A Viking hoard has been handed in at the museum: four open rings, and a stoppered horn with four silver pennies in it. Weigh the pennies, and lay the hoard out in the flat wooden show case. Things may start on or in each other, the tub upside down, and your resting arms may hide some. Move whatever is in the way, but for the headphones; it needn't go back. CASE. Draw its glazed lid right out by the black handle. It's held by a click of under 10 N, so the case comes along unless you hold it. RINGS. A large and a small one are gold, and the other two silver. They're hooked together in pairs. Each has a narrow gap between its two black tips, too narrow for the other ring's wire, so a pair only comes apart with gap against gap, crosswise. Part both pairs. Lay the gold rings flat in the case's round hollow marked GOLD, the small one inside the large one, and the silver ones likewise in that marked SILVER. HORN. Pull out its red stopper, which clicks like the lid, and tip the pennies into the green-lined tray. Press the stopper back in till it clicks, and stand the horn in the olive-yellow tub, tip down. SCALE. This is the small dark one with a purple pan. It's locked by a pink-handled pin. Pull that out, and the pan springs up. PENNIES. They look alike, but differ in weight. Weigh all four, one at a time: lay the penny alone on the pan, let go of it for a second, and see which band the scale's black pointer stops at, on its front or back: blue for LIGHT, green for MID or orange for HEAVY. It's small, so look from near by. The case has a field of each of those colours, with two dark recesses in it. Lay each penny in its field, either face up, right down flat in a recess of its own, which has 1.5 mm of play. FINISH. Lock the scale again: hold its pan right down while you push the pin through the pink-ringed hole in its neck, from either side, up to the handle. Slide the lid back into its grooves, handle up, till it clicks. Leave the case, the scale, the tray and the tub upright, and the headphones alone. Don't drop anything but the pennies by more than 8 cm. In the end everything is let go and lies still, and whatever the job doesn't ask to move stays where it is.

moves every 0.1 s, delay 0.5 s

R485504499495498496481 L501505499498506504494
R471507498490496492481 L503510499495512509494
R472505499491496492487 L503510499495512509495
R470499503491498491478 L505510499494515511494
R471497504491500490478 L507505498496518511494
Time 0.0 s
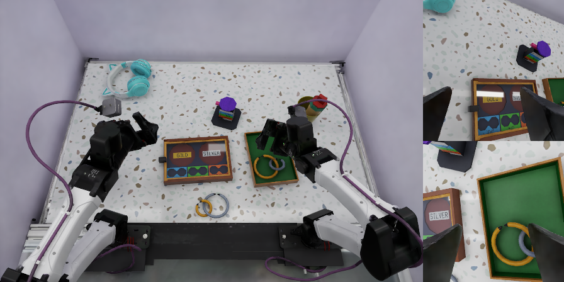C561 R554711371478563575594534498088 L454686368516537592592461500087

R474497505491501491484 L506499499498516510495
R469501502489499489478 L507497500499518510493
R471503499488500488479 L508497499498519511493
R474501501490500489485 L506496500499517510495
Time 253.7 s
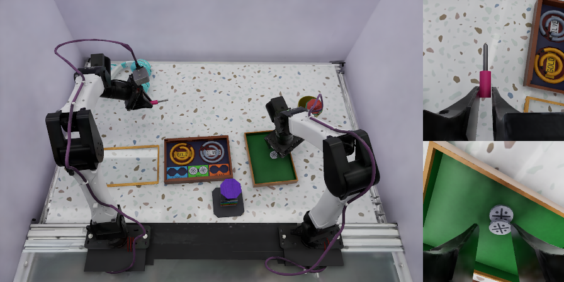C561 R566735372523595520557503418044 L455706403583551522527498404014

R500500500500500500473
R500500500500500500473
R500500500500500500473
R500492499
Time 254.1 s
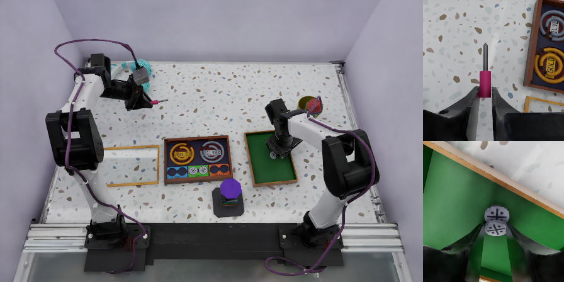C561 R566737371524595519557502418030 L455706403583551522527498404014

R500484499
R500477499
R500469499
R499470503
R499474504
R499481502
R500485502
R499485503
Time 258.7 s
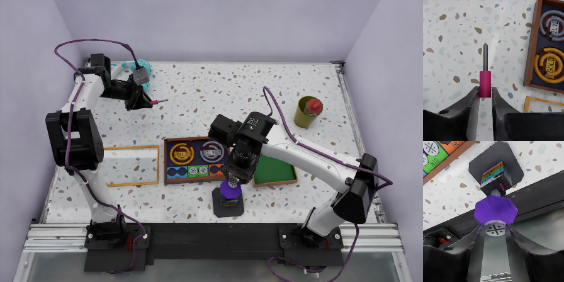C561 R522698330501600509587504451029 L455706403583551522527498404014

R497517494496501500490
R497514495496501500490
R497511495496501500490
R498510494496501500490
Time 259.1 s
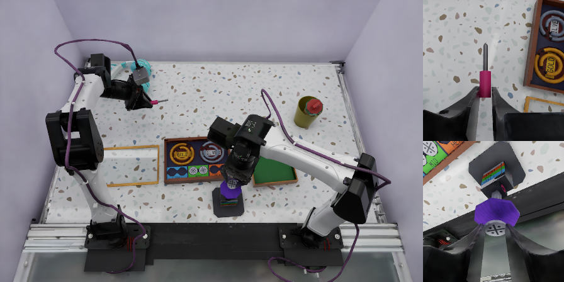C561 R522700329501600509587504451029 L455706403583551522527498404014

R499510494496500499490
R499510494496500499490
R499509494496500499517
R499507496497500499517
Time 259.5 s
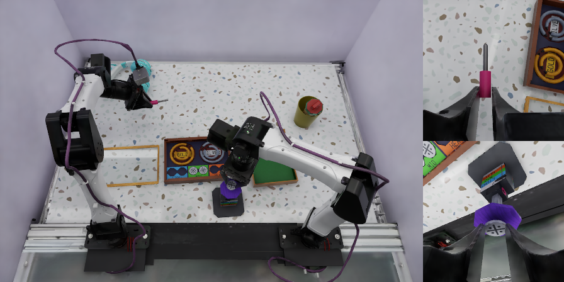C561 R522703329501600509587504450029 L455706403583551522527498404014

R499504498498500500516
R500502499
hold
hold
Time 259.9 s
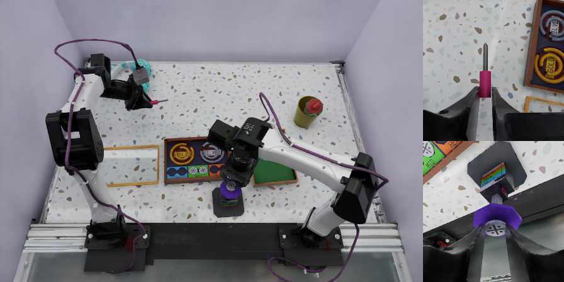C561 R522704329501600507587503450029 L455706403583551522527498404014

hold
hold
hold
hold
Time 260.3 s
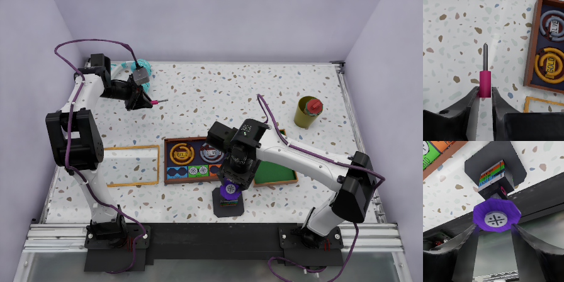C561 R521705328501600505587502450044 L455706403583551522527498404014

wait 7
R501504502501501500500
R502509504
R501511504
R499509504
R498504505
R498502505
R499500504
R500500504
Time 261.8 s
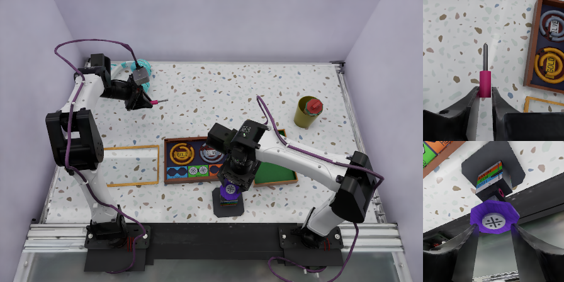C561 R522707327502600504587500450044 L455706403583551522527498404014

R500500503
R500500503
R500499503
R501499503
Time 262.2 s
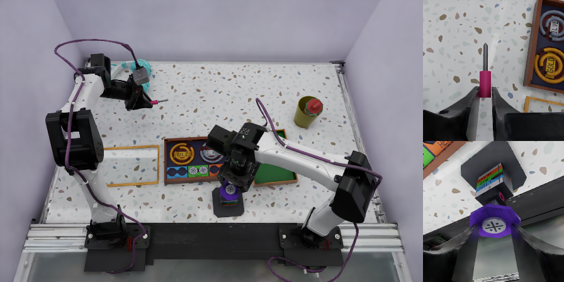C561 R522709328502600504587501450044 L455706403583551522527498404014

R501499502501501499460
R501499502501501499460
R501499501501500499470
R500499501501500500473
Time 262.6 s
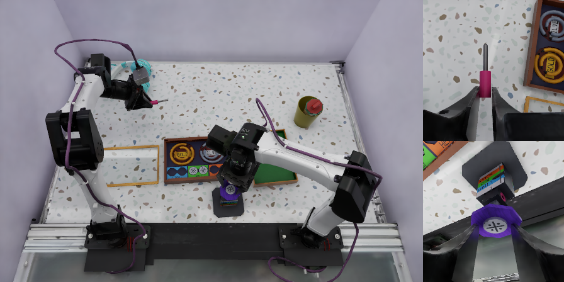C561 R521709328501600505587501450044 L455706403583551522527498404014

R500499500500500500473
R500499500500500500473
R500491500
R500483500
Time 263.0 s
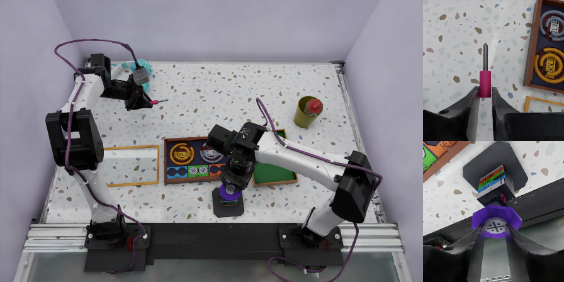C561 R521709328501600505586501450029 L455706403583551522527498404014

R500475500
R499470500
R501479499
R503488497
R504496497
R503498498
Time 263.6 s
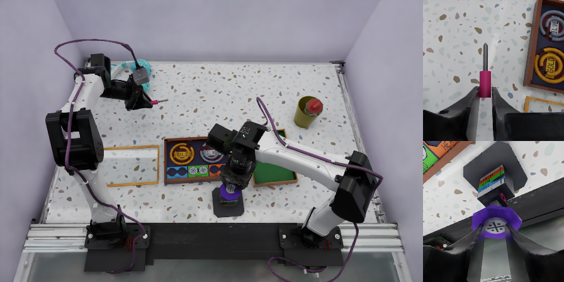C561 R521707329501600506586502450029 L455706403583551522527498404014

R501497499
R500497499
R499497500
R499498500
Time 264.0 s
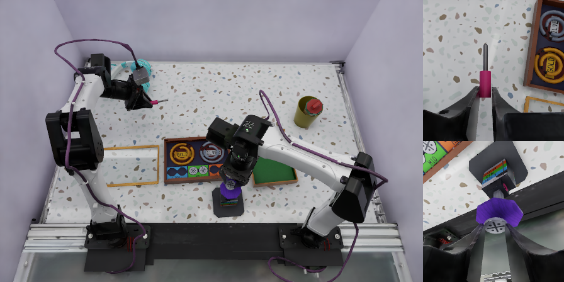C561 R521702329500600506586503450029 L455706403583551522527498404014

hold
hold
hold
hold
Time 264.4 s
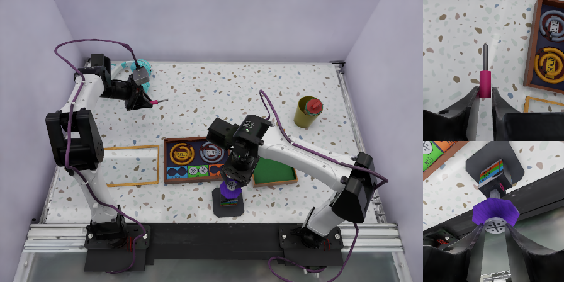C561 R522701328501600506586502450029 L455706403583551522527498404014

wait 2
R497490502
R494478505
R482480512
R475490517
R470503520497500498490
R469515519497500497490
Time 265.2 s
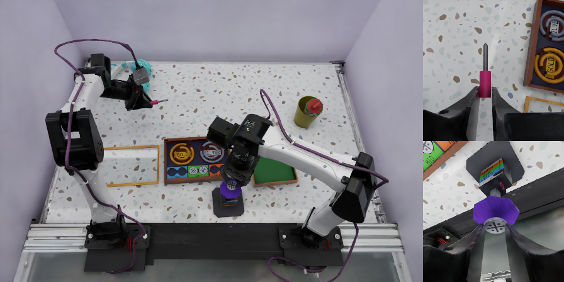C561 R522700328501600506586502450029 L455706403583551522527498404014

R468519518
R468522516498499500490
R476515511
R474517512
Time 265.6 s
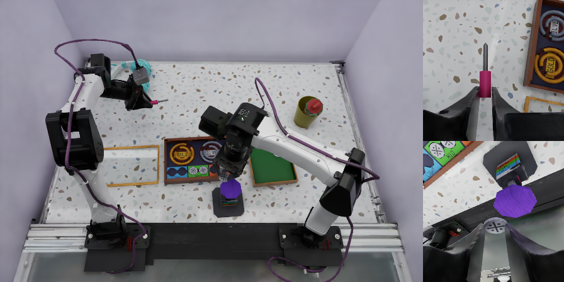C561 R514694333499600507586504450029 L455706403583551522527498404014

R472520512500499503490
R465525516500499503490
R471522512500499503490
R471524511500499503490
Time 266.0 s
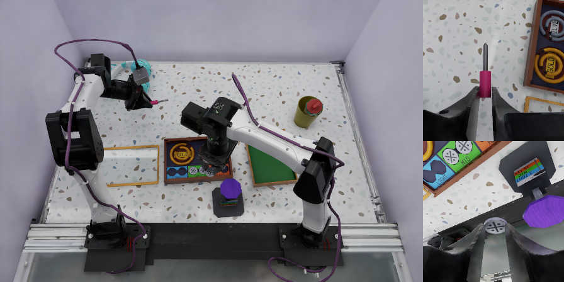C561 R505700339503600505586500450029 L455706403583551522527498404014

R471523511500499504490
R465526515500499504490
R471522511500499504490
R472525510500499503490
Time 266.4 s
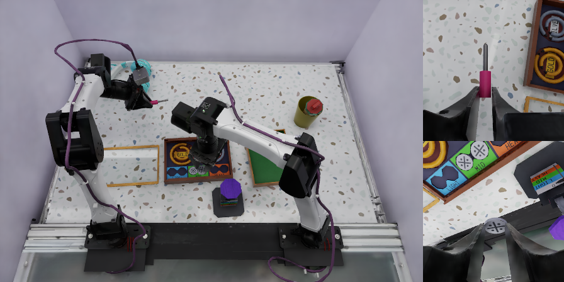C561 R498707343504600504586499450029 L455706403583551522527498404014

R474524508500499503490
R471523510500499504490
R474525509499500503490
R482517504
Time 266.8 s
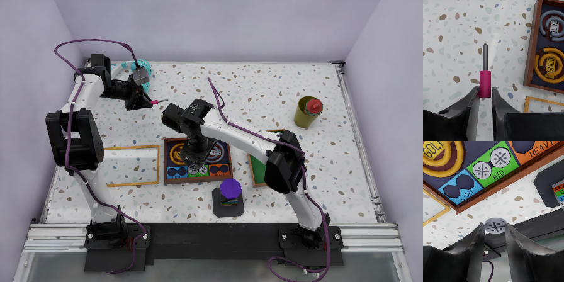C561 R491715348503600504586499449029 L455706403583551522527498404014

R488513502499500503490
R491511501500500503490
R492512501500500504490
R494515500
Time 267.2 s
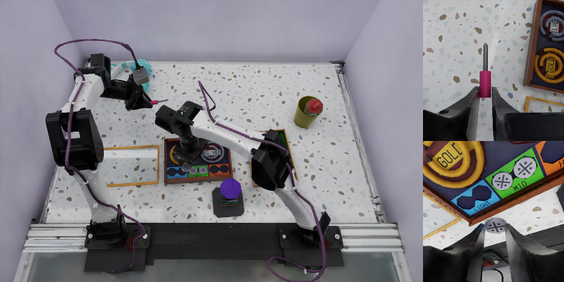C561 R485721351503600505586500449029 L455706403583551522527498404014

R496517498
R496515498
R496515498
R497516498
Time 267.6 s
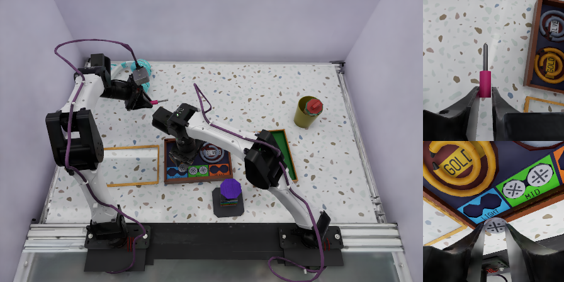C561 R482726353502600505586500449029 L455706403583551522527498404014

R498515498
R498513498
R499512497
R500511496
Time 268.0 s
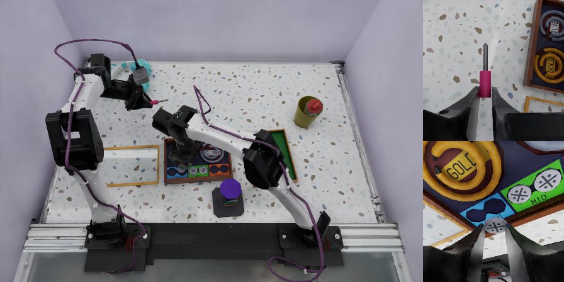C561 R481729354501600506586502449029 L455706403583551522527498404014

R500510496
R501510496
R500508496
R500506498
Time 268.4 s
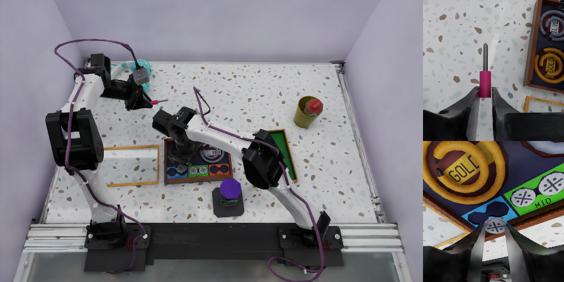C561 R480730354500600506586503449029 L455706403583551522527498404014

R499502499
hold
hold
hold
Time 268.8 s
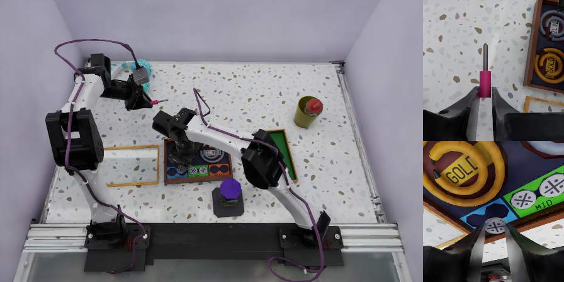C561 R481732354500600505586502449029 L455706403583551522527498404014

hold
R502502501
R502505502
R503507503501501499490
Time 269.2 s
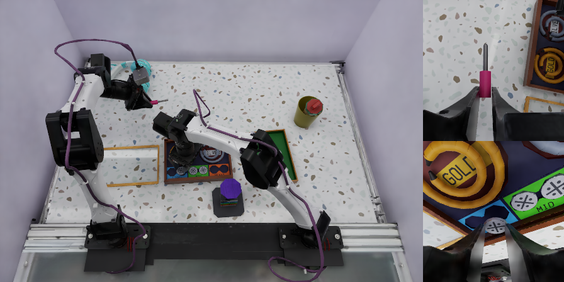C561 R480733353500600504586502450029 L455706403583551522527498404014

R501506504
R501506505
R500504505
R501503504
R501502504
R501502504
R502501504
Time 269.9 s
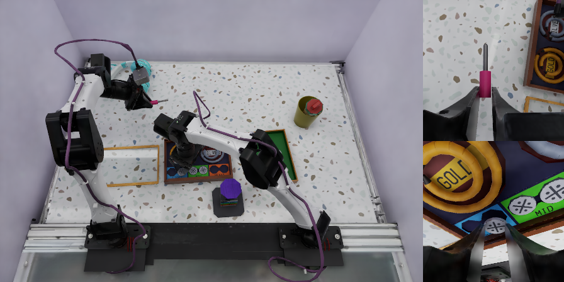C561 R481735353501600503587501450029 L455706403583551522527498404014

R502501503
R502501503
R501501503
R501500502
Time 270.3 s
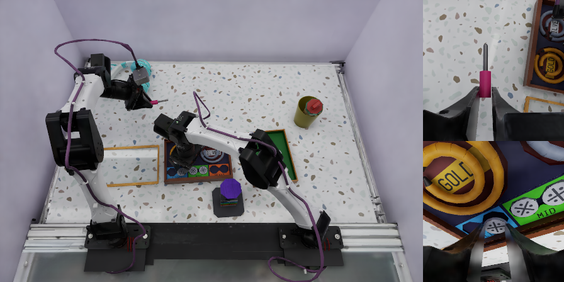C561 R481736353500600504586502450029 L455706403583551522527498404014

R501500502
hold
hold
hold
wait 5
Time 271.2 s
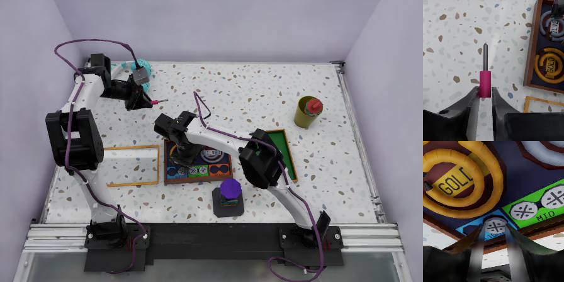C561 R481736354501600504586501450029 L455706403583551522527498404014

hold
hold
hold
hold
hold
hold
hold
hold
R499499501
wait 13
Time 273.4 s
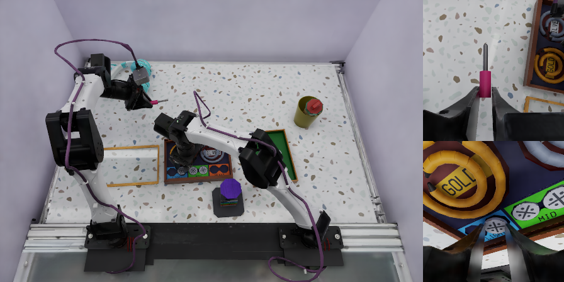C561 R481736355501600505586502449029 L455706403583551522527498404014

hold
R500500500500499500514
R500500500500499500512
R500500500500499500511
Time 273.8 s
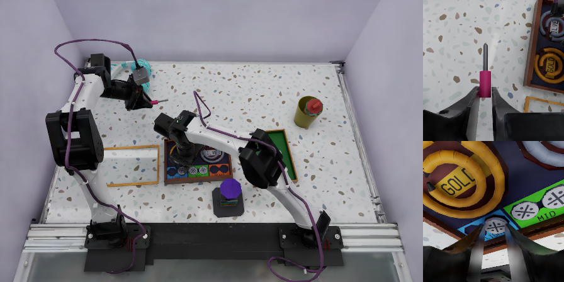C561 R481736354501600505586502449029 L455706403583551522527498404014

hold
hold
hold
hold
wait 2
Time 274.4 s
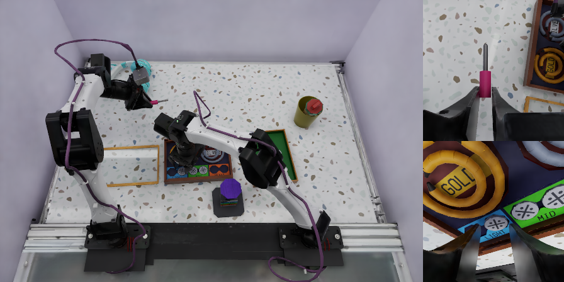C561 R481736354501600505586502449040 L455706403583551522527498404014

hold
R501497499
R502495498502500499500
R501498498
R501501498
R501503498
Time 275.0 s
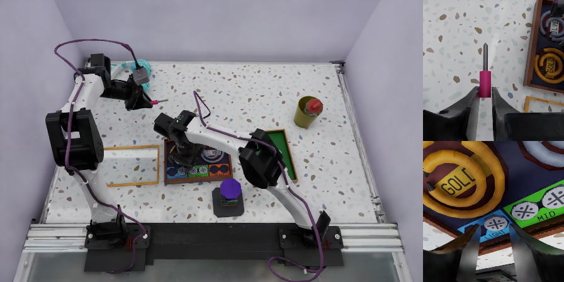C561 R481736354501600505586501450040 L455706403583551522527498404014

R500503498
R500502498
R500502498
R500502498
R500502498
R500501498
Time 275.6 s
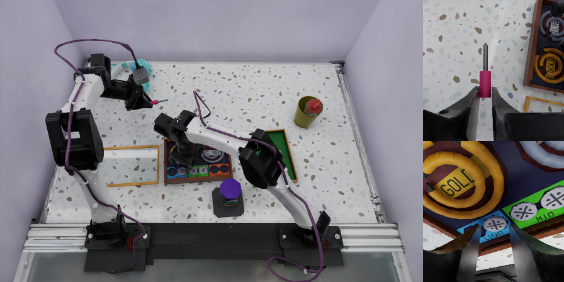C561 R481736355502600505586501450040 L455706403583551522527498404014

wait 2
R500500500501500500488
R500500500501500500488
R499500501501500500491
hold
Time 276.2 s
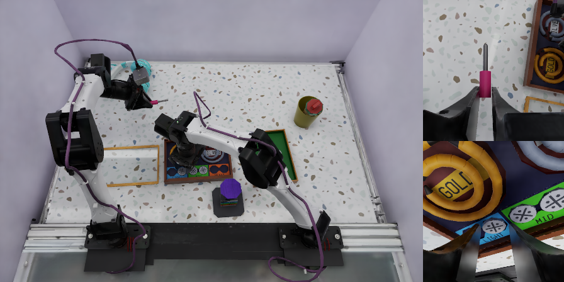C561 R482737355502600505586501450040 L455706403583551522527498404014

hold
hold
R500500499500500500511
R500500500500500500511
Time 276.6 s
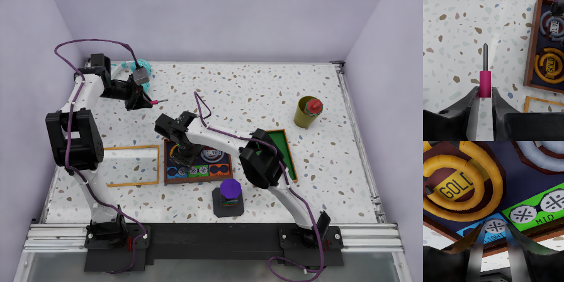C561 R482737355501600506586502450030 L455706403583551522527498404014

R501500499500500499509
R504500498
R504500497
R503500498
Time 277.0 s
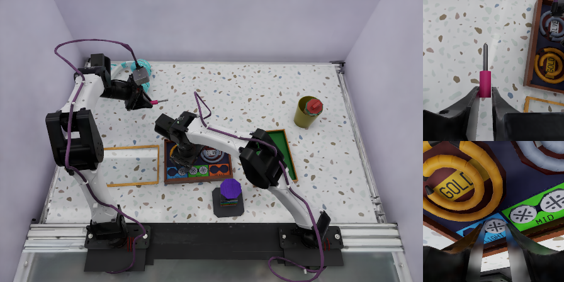C561 R482737355501600506586502450031 L455706403583551522527498404014

R503500498
R503500498
R503500498
R503500498
R502500498
R496500500
R494500502500500503500
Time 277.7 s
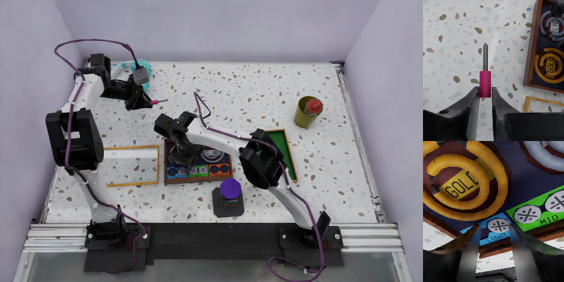C561 R481737355500600508586504449040 L455706403583551522527498404014

R494500502500500503500
R494500502500500503500
R495500501
R495500501
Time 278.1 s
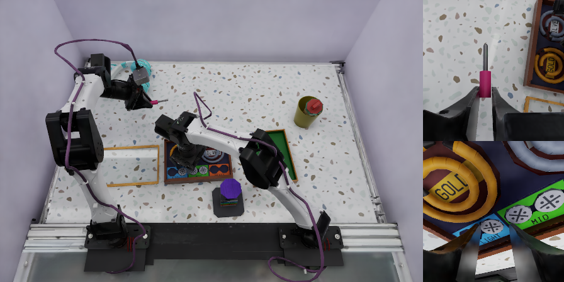C561 R483737355504600507586500449040 L455706403583551522527498404014

R496500501
R496500501
R497500500
hold
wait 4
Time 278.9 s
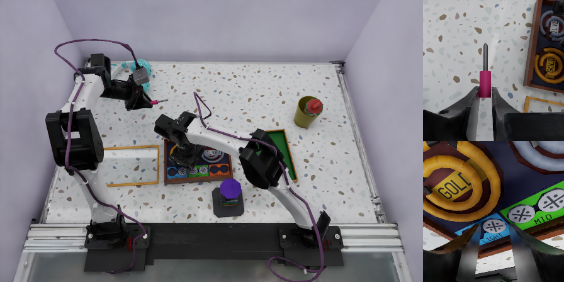C561 R482737355503600507586501449040 L455706403583551522527498404014

R503485502
R505469503
R519467506501501499500
R532470507502500499500
R548477508503500497500
R553475513504500498500
R548474518507500500500
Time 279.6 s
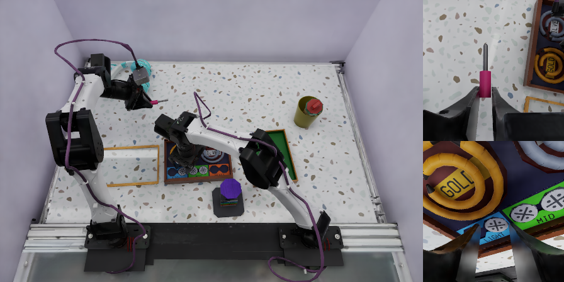C561 R481736355501600507586502449040 L455706403583551522527498404014

R546478519508499500500
R533485515508499500500
R534487515508498499500
R537488516508498499500
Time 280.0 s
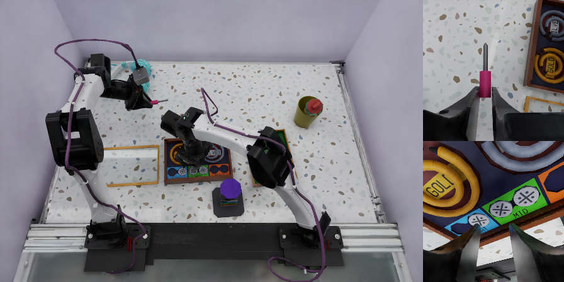C561 R488732354505600505586498449040 L455706403583551522527498404014

R546487516508498499500
R536485516508499499500
R536486517508499499500
R536489516508498499500
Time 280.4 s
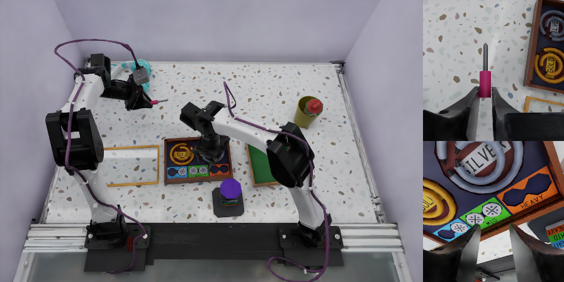C561 R503727357505600507585499448040 L455706403583551522527498404014

R547494514507498498500
R539492514507499498500
R538491516508498498500
R537493516509497498500
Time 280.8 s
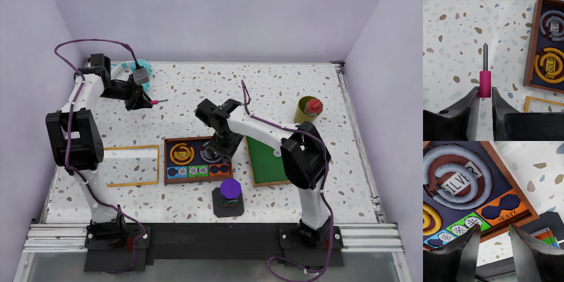C561 R514726360506599510585500448040 L455706403583551522527498404014

R546497514508498497500
R539495514507499497500
R538495516508498497500
R538497516508497497500
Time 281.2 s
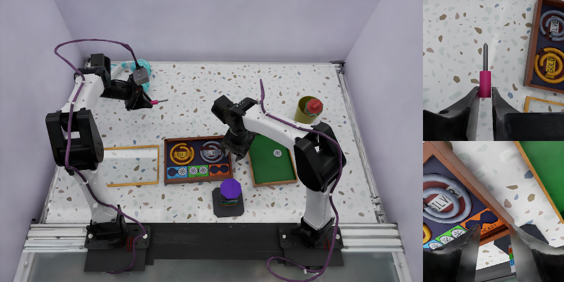C561 R525726362508599511585499447040 L455706403583551522527498404014

R547501515508498497500
R539499514508499497500
R537498515509498497500
R535498515509497497500
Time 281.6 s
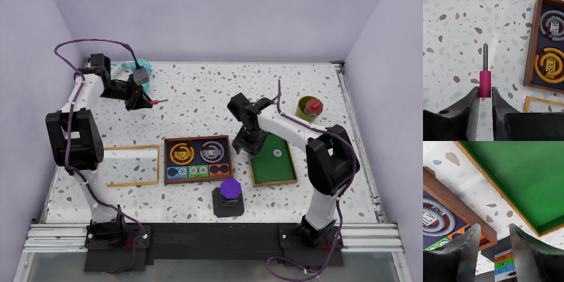C561 R536726365509599515585500448040 L455706403583551522527498404014

R539500514508497496500
R539499514507499496500
R532497514507498496500
R526497512507498497500
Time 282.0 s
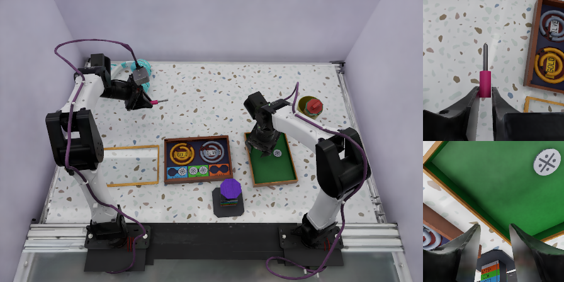C561 R548728368510598517585501447040 L455706403583551522527498404014

R523496510506498497500
R521496508506498497500
R518495508506499497500
R516496507506499497500
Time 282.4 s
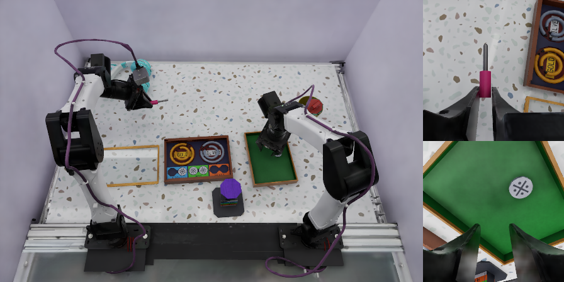C561 R557729370511597520585501448040 L455706403583551522527498404014

R516495507505499497500
R516495507505500497500
R516495507505500497500
R513495506505500498500
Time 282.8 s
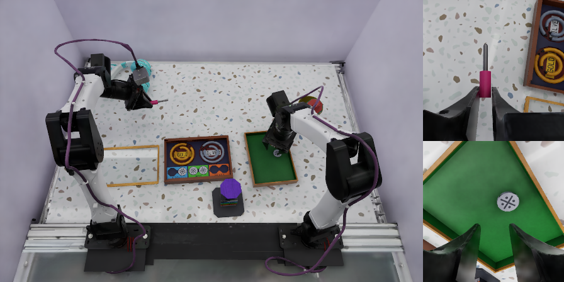C561 R563730371511597522586501449040 L455706403583551522527498404014

R510495505505500498500
R508494505505500498500
R506494504504500498500
R506494504504500498500
